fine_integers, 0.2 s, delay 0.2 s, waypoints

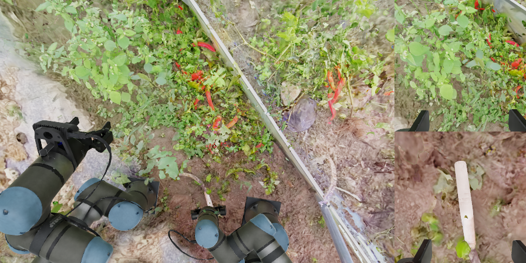R 20 -36 87, -16 -6 -98, -32 95 -1, 88. L 372 357 451, 49 1 -87, 2 -100 0, 87. Camera 461 53 1092, -11 2 -99, 16 -99 -3
2043,-3612,8724,4770,-29322,507,8760,37237,35678,45111,-30363,-345,-8008,8733

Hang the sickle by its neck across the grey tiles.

807,-4177,7921,6140,-28927,578,8760,37237,35678,45111,-30363,-345,-8008,8734
